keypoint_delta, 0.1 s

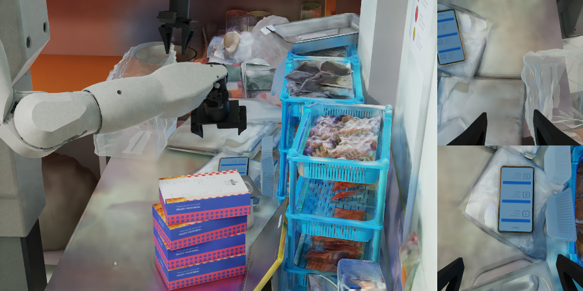R 4 730 1569, 7 85 52, 100 -6 -4, 90. L -122 611 1862, -8 95 -31, -96 0 28, 43. Camera 938, 0 44 90, 100 0 0

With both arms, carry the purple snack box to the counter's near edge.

R497486469491497503500498509 L515498449499502505507499499
